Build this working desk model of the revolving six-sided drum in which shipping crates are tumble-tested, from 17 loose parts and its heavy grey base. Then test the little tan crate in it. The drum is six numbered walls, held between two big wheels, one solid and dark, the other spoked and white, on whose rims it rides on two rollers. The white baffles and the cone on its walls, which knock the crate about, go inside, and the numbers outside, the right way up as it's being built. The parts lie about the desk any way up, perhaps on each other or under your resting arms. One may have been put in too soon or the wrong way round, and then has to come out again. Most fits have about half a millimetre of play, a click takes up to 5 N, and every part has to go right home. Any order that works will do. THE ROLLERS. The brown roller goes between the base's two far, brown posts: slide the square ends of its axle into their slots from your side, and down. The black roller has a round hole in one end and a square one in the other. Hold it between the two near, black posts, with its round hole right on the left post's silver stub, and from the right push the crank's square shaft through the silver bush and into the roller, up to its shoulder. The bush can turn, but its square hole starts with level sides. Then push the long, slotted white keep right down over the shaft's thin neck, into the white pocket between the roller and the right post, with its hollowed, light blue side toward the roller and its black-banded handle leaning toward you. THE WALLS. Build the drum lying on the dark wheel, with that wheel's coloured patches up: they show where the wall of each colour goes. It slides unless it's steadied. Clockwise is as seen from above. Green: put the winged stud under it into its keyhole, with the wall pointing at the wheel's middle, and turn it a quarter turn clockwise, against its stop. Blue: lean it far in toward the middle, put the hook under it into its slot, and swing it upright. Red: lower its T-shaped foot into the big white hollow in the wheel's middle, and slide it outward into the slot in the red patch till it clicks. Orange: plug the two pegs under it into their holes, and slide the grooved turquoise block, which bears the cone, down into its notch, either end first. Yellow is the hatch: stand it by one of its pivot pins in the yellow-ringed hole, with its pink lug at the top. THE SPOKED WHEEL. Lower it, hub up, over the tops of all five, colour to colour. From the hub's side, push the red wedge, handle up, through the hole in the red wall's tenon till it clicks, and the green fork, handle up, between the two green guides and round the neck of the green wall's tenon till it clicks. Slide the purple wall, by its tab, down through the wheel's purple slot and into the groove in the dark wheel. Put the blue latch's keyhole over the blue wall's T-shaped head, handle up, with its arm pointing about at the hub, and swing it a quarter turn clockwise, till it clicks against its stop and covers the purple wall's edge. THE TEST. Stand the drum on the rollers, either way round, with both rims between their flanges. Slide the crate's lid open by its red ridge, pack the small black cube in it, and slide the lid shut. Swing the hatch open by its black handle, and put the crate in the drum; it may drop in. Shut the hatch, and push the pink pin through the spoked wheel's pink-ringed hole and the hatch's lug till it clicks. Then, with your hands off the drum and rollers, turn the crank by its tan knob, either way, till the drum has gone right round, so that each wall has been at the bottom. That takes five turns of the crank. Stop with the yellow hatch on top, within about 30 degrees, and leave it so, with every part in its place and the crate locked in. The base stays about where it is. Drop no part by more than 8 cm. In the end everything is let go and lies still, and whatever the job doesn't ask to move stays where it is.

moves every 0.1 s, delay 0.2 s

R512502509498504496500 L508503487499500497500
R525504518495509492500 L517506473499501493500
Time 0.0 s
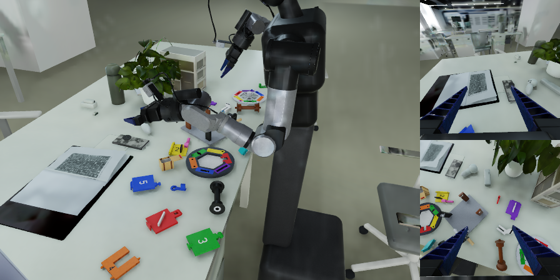C533 R511648633443582500501502600104e609607643 L423644519412525540542503591104e545643469

R538507531493514488500 L526509455498500489500e511489450
R546508537492517486500 L531511447497500487500e515484443
R550508541492519485500 L534512444496501487500
R550508540493519485500 L534512444496500487500
R550508540494520485500e516471505 L533512443496500487500
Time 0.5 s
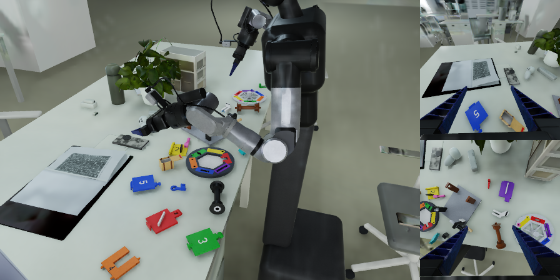C533 R531651647461592500526511596104e614602643 L436649499419543541544496590104e551637451

R550509539495520485500e514466506 L534512444496500487500
R551509540497520485500 L534512442496499486500
R551509538497520485500 L534512442496499486500
R536505527498515489500e502476505 L533512441495499487500
R521503517499509493500e501475505 L534514441495499486500
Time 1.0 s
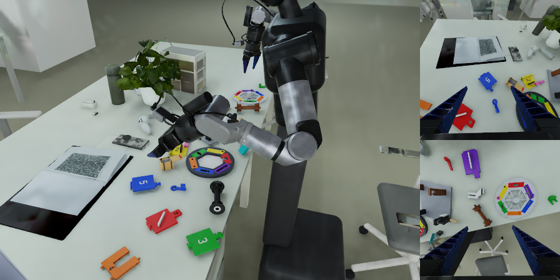C533 R556656666488599501560507580104e620591645 L454655471433563539543490590104e561624432

R511502508500504497500 L534513442496499486500
R505502502 L534513442496499486500
L534513442496498486500
Re500488502 L534512442496498486500
Re500486502 L534512442495498486500
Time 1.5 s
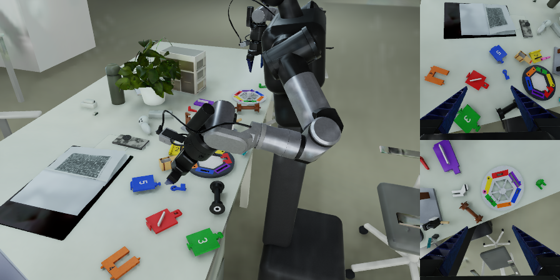C533 R561656671493600501566504575104e620585646 L472662443451580534540486591104e568611423

L534512442495498486500
L525509459497499490500
L515505475499499494500
L507502490
Re499492502 L502500496
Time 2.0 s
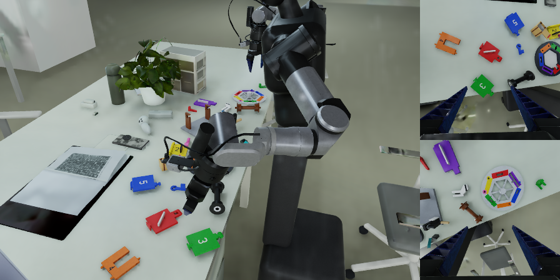C533 R561656671493600501567504575104e620583646 L486667421467590529536484592104e569603418

Re499493502
hold
hold
hold
L500505514498504500465
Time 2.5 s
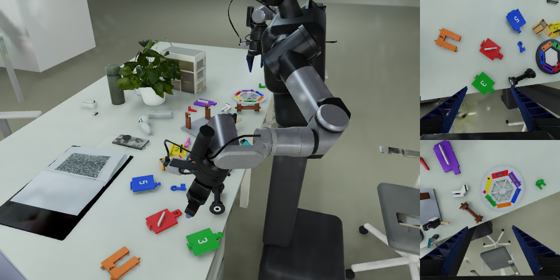C533 R561656671493600501567504575104e621581646 L486667420468590528536484592104e569603418

L499510529497508500465
L497516550496513500478
L495518560495516501495
L496518566496519501500
L497519565496519500500
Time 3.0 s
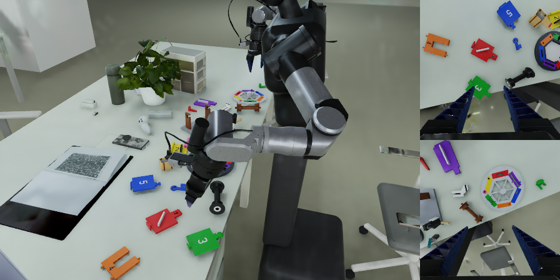C533 R561656671493600501566504575104e621581646 L485673436472592527550490586070e566606419

L496519565496518500500
L496518566496518500500
L496518566497519500500
L496518565497519501500
L496518564497518500500
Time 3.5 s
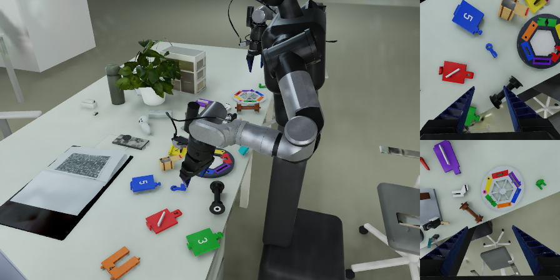C533 R561656671493600501566504575104e621581646 L483683468481594527574496567069e553613423

L497518566498518500500
L496518565498518500500
L497519564498518500500
L496519564498518500500
L497519563498518500500
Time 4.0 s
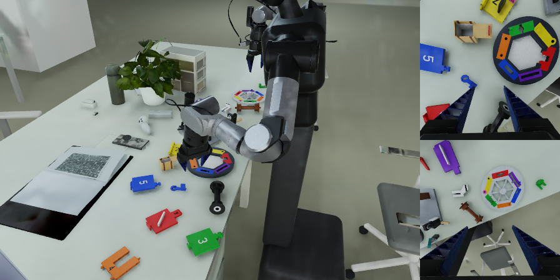C533 R561656671493600501566504575104e621581646 L481692500489596526591499541069e534624437

L497513545498513500500
L498508527499508500500
L499504510499504500500
L500501504
hold
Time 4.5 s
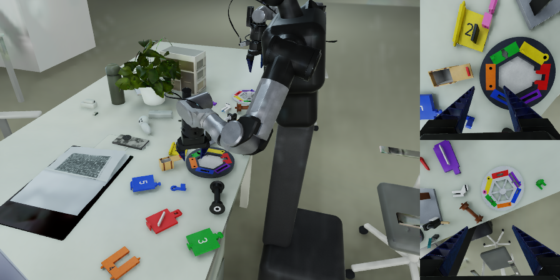C533 R561656671493600501566504575104e621581646 L480698519494596526598500522069e523630452

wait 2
L500506503
L499512505
L500512505
L499510503
L499508503
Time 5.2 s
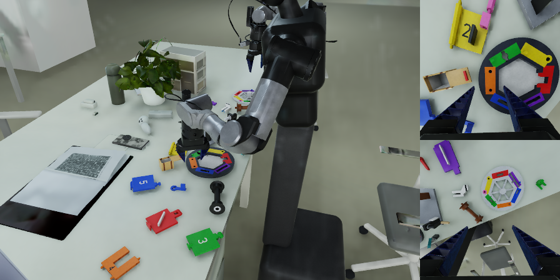C533 R561656671493600501566504575104e621581646 L480702520495597525598500522069e523630454

L499507503
L500505503
L500505503
L500506503
L499505502
